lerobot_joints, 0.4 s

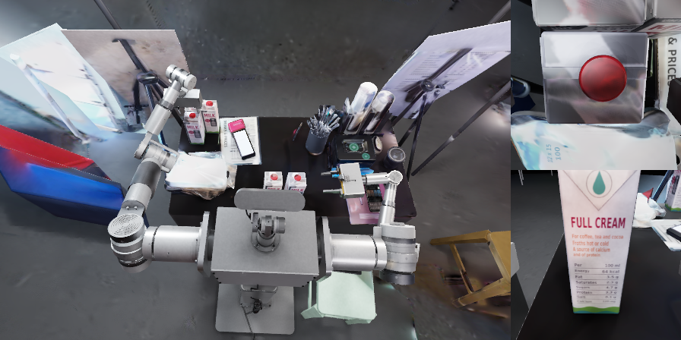R joints 114 -64 -83 -73 104 108 -82, 375 -276 162, -5 98 -18, 100 5 1, 79. L joints -154 -84 124 -65 -31 107 -30, 684 366 239, 20 0 -98, 2 -100 1, 79. Camera -199 33 1310, 48 0 -88, 4 -100 2
{"right_j1.pos": 114.3, "right_j2.pos": -63.8, "right_j3.pos": -82.9, "right_j4.pos": -72.5, "right_j5.pos": 103.6, "right_j6.pos": 108.5, "right_j7.pos": -81.9, "right_grip.pos": 99, "left_j1.pos": -153.5, "left_j2.pos": -84.5, "left_j3.pos": 124.1, "left_j4.pos": -65.1, "left_j5.pos": -31.0, "left_j6.pos": 107.4, "left_j7.pos": -30.2, "left_grip.pos": 99}

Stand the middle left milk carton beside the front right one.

{"right_j1.pos": 114.3, "right_j2.pos": -63.8, "right_j3.pos": -82.9, "right_j4.pos": -72.5, "right_j5.pos": 103.6, "right_j6.pos": 108.5, "right_j7.pos": -81.9, "right_grip.pos": 100, "left_j1.pos": -149.7, "left_j2.pos": -84.1, "left_j3.pos": 124.7, "left_j4.pos": -66.0, "left_j5.pos": -29.9, "left_j6.pos": 104.7, "left_j7.pos": -29.9, "left_grip.pos": 100}
